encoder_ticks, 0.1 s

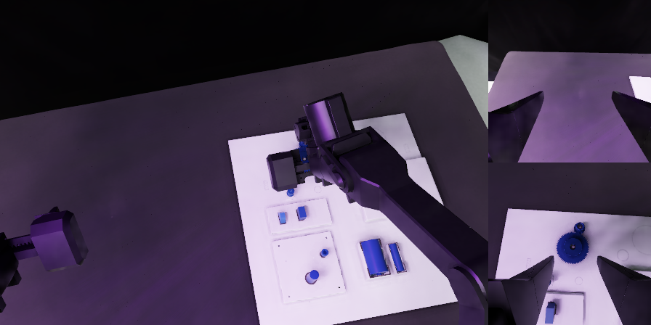R joints 10 104 72 -29 4 8, 433 -189 76, 48 0 -88, 1 -100 0, 54. L joints 0 71 73 -45 1 -1, 352 245 267, 74 -2 -68, 0 -100 3, 86. Camera 157 -4 754, 40 -8 -91, -21 -98 -1
2159,3230,2865,1714,2098,2139,54,2047,2856,2880,1538,2062,2036,86

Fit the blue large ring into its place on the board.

2165,3086,2791,1624,2094,2136,86,2047,2856,2880,1538,2062,2036,86
